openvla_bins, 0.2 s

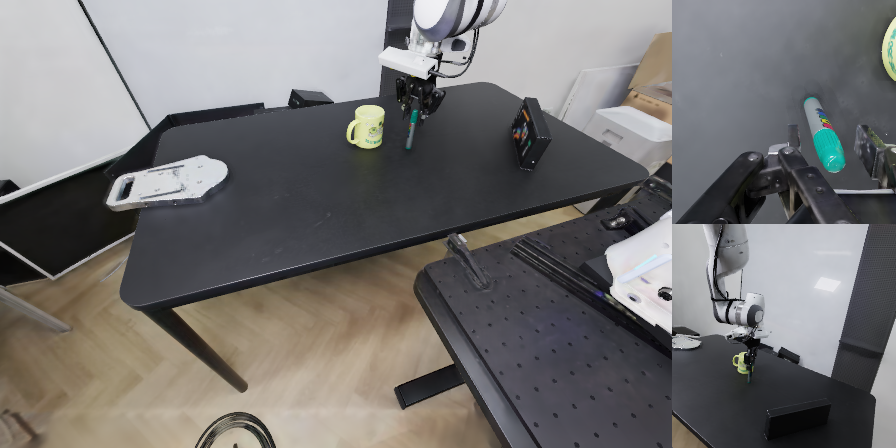R 214 -290 759, 2 68 74, -65 -55 52, 46. Camera 457, -2 -68 -73

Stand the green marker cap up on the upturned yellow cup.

128 128 128 128 128 128 133
